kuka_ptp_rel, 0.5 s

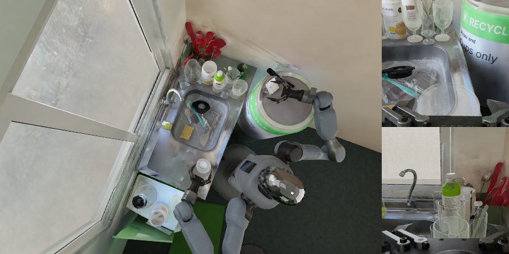R joints -121 54 120 120 66 -33 -55, 300 -444 267, 89 40 -24, 40 -91 -1, 103. L joints 30 33 8 -128 -84 -2 55, 288 164 193, 19 -83 -53, -97 -23 2, 102. Camera 391 141 1454, 10 -9 -99, -76 -66 -1

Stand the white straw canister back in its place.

R: GRIP(103.2)
L: PTP_REL {A1 -10.83, A2 13.67, A3 16.37, A4 7.48, A5 -4.19, A6 -4.94, A7 11.72}
L: GRIP(103.2)
